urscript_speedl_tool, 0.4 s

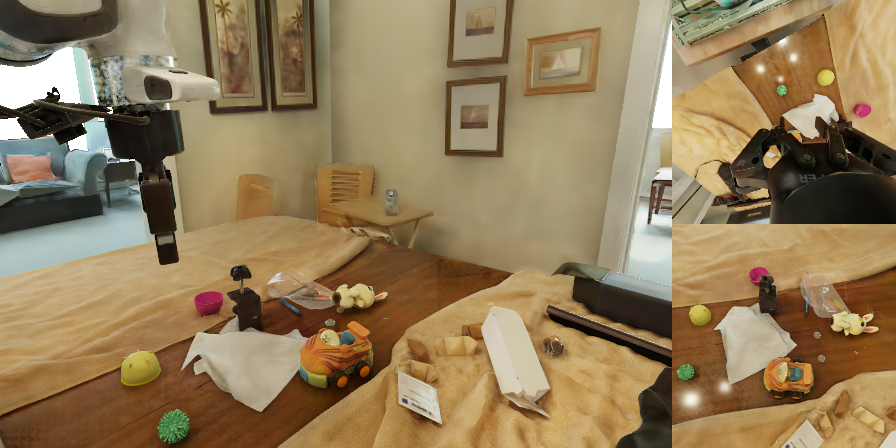R -209 166 492, 4 100 2, -39 -1 92, 58. Camera 417, 0 27 96, 100 1 0

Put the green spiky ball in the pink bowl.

speedl(in_tool([0.000, -0.031, 0.126, -0.05, 0.30, 0.29]), a=5)
rq_move(87)
